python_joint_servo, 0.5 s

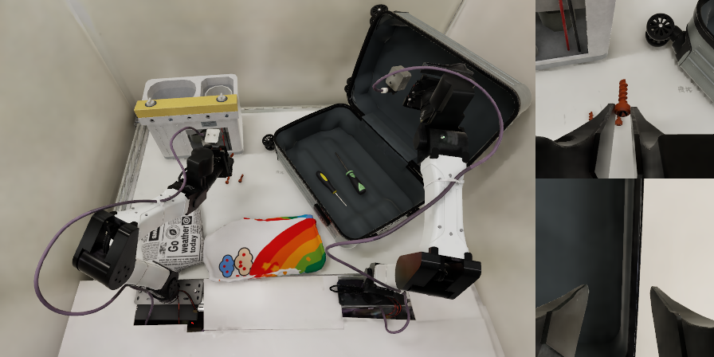R joints -11 77 90 -20 7 -87, 402 -439 470, 94 -31 -11, 9 -7 99, 59. L joints -26 82 43 18 -9 -17, 389 135 163, 90 -26 -35, -20 -96 21, 13. Camera -174 -17 949, 53 2 -85, 1 -100 -2
right.servo_j([-0.192, 1.342, 1.570, -0.345, 0.130, -1.519])
right.gripper.move(0.059)
left.servo_j([-0.453, 1.430, 0.746, 0.311, -0.157, -0.288])
left.gripper.move(0.013)

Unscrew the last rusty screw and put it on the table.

right.servo_j([-0.194, 1.332, 1.561, -0.298, 0.154, -1.528])
right.gripper.move(0.060)
left.servo_j([-0.584, 1.639, 0.910, 0.196, -0.217, -0.371])
left.gripper.move(0.000)
